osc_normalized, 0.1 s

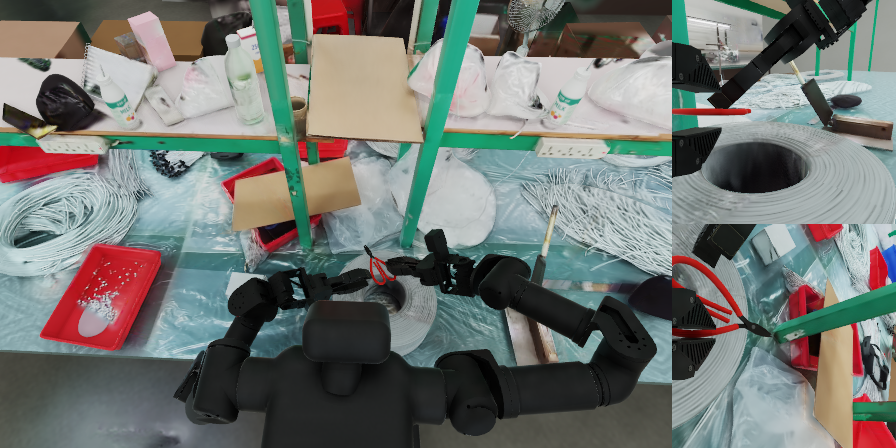R 403 -131 194, 39 69 -61, 74 -63 -24, 8. L 350 -54 206, 39 -88 -26, -13 23 -97, 34. Camera -158 -8 1257, 55 4 -83, 5 -100 -1

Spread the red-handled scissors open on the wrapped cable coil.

[0.000, 0.000, 0.000, 0.000, 0.000, 0.000, 1.00, 0.012, -0.024, -0.016, 0.000, 0.000, 0.000, 0.37]
